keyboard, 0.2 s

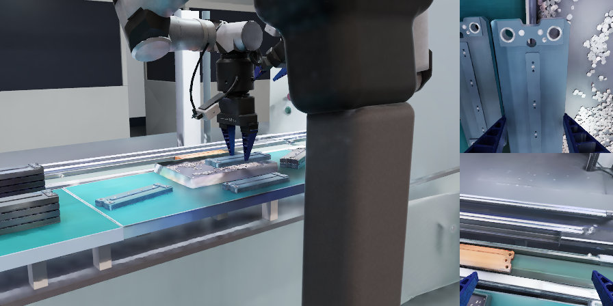R 100 68 1386, -59 58 56, 69 0 73, 103. L 21 238 1106, 0 100 -1, -61 0 79, 53. Camera 298, 0 21 98, 100 0 0

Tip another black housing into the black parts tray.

L> d4 s5 x13
